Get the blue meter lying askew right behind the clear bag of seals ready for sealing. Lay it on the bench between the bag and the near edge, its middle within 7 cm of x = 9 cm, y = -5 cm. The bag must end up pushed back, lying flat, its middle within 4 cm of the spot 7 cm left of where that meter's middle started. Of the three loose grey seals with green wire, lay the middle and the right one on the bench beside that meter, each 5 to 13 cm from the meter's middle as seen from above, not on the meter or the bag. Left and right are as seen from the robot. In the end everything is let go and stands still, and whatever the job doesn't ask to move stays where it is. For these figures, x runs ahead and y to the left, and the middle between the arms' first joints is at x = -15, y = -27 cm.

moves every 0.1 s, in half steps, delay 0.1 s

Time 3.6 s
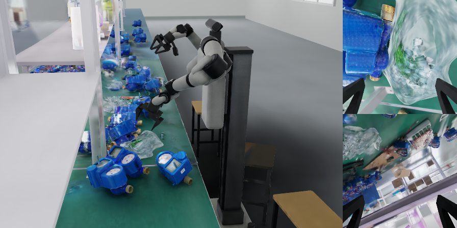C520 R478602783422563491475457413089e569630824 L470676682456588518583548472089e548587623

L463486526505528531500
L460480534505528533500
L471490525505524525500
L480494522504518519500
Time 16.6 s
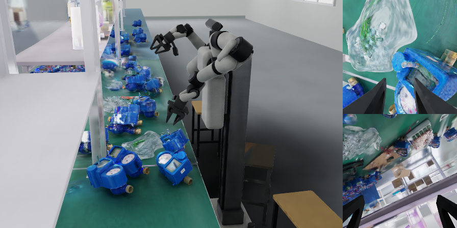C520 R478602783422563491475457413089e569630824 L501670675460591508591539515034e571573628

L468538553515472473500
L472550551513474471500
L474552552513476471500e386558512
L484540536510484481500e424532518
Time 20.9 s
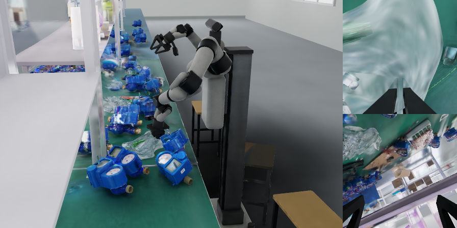C520 R478602783422563491475457413089e569630824 L484705694489598517584501554004e524607633

L478494496500494498496
L454494495500484498496
L439494491500478500496
L431496489500476500496
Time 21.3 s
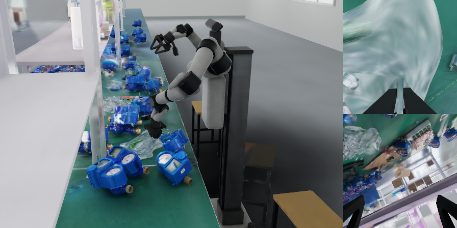C520 R478602783422563491475457413089e569630824 L479704694490598518581498559004e523608634

L431498487500478500496
L433498487500478500496
L439498489498478500496
L454502493498482500496
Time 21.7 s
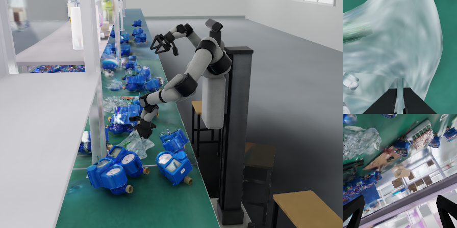C520 R478602783422563491475457413089e569630824 L466704692488598517570497571004e519611636

L464504494500488500496
L480502496
L487500493
L492498497498500500514
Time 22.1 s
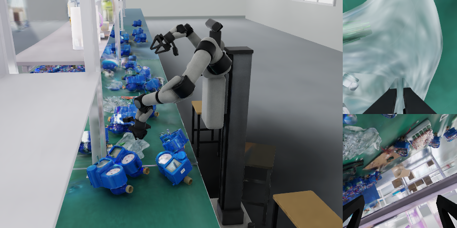C520 R478602783422563491475457413089e569630824 L461705691486598516565497576004e517613639

L494498497498500500514
L496498498500500500512
L496498498
L496496496
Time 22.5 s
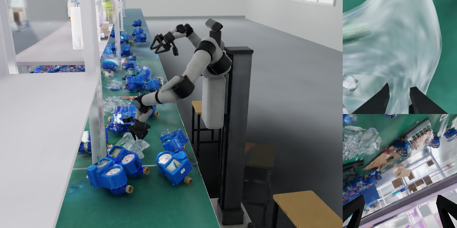C520 R478602783422563491475457413089e569630824 L461705692487598516565496576017e517613639

L494496495
L496498498
L502474498500500500508
L506450501500500500508
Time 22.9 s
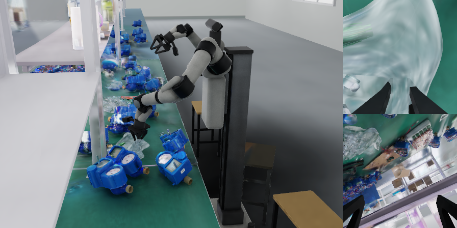C520 R478602783422563491475457413089e569630824 L460704692487598516565496576018e517612639

L508434503494512497515
L504430502490524499511
L511430507488532497507
L519432510488534497500
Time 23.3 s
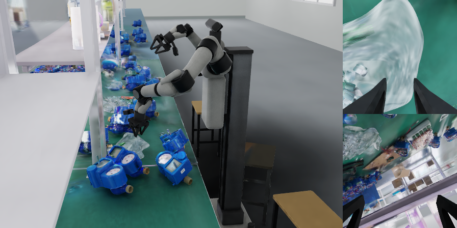C520 R478602783422563491475457413089e569630824 L462693692490599513572498569034e517606638

L512460503492520497500
L504484502498508500500
L504502498
L506504499
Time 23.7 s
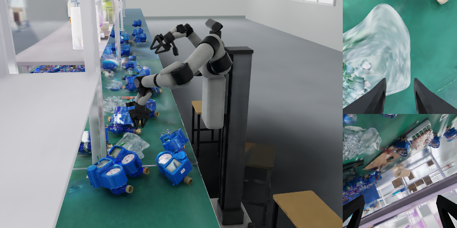C520 R478602783422563491475457413089e569630824 L463685693492599511580500560034e516599639

L506504501
L506504501
L504502498
hold
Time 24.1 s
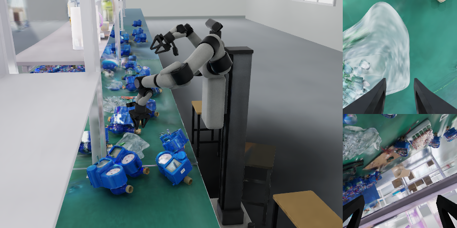C520 R478602783422563491475457413089e569630824 L463685693493599511580499560034e516599639

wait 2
L507502507498508500500
L516506516498518500500
L529508529498530500500
L530502541498538502500
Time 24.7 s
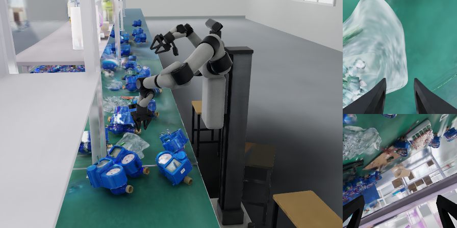C520 R478602783422563491475457413089e569630824 L467688693495600509584499554034e516599639

L529502547498540502500
L529504547498540502500
L529504547498542502500
L531504548498542502500
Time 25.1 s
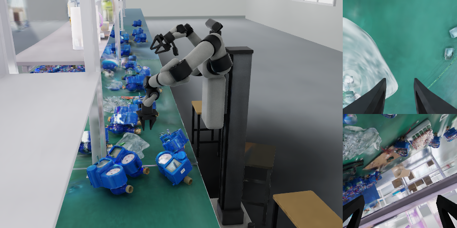C520 R478602783422563491475457413089e569630824 L473690700497600506596501530034e514596642

L529502547498542502500
L531502548498542502500
L533504546498540500500
L533506548498540500500
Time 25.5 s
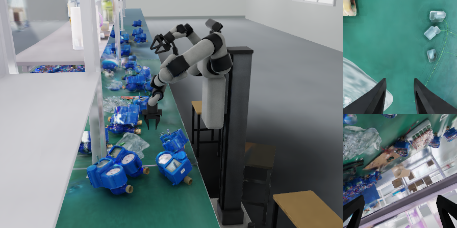C520 R478602783422563491475457413089e569630824 L479691706499600504600501506034e512593646

L531506544496540502500
L528502541498536502500
L521500532500526500500
L515500526500520500500
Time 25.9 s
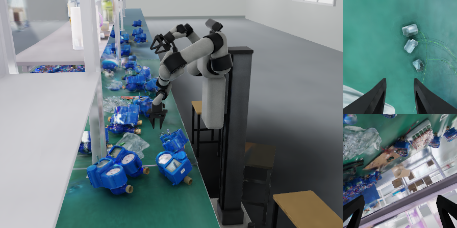C520 R478602783422563491475457413089e569630824 L486693713499600501598501479034e508590653

L516502522498518500500
L516502522500518500500
L512500521500514500500
L510498517500512498500
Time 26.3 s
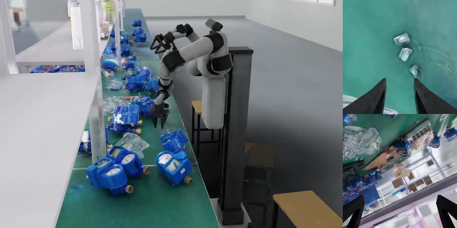C520 R478602783422563491475457413089e569630824 L488694716499600500595501469034e507589656

L510498515500512500500
L507500513500510500500e498502504
L509500513500510500500
L509500513500508498500
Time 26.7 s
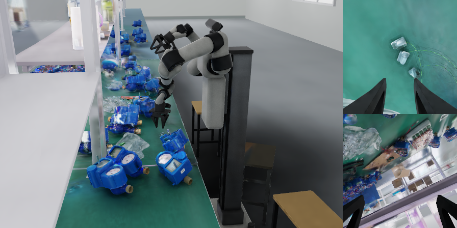C520 R478602783422563491475457413089e569630824 L489694718499600499593501463034e506589657

L508500515502508498500
L507500511
L505500507
L505500507
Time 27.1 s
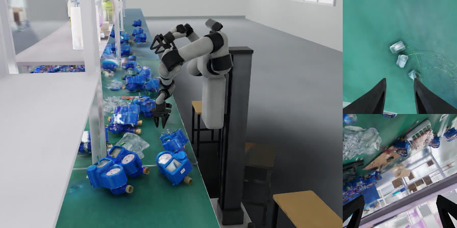C520 R478602783422563491475457413089e569630824 L490694719499600499592500460034e506589658

L505500507
L503498506
L503498506
L504500504
hold
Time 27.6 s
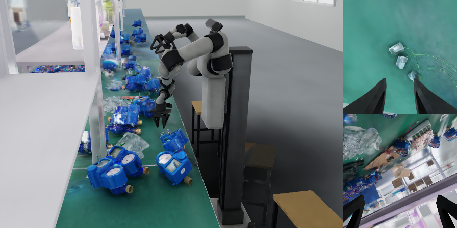C520 R478602783422563491475457413089e569630824 L490694719500600499591500459034e506589658

hold
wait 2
L500518498500504500500
L500538496500510502500
L499550494498508500500
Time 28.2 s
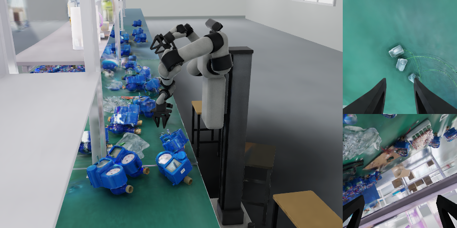C520 R478602783422563491475457413089e569630824 L491696720500600500590500456034e506590658

L496548496498506500500
L494538501
L498530500
L494520499502498502494
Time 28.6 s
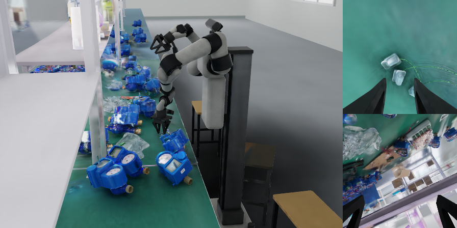C520 R478602783422563491475457413089e569630824 L491704719501600498588499452034e504594660

L494514499502498502494
L494508499500498502467
L494504499500498502472
L494502499500500502486
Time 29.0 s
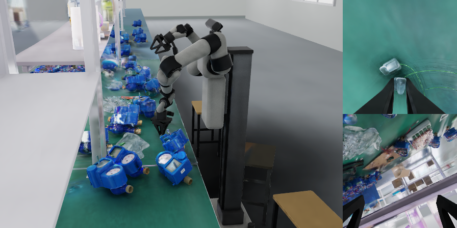C520 R478602783422563491475457413089e569630824 L491706719501600499588499453014e504596661

L494502497500498502487
L492502495500498502487
L492502495500498502487
L493478493
L495454493
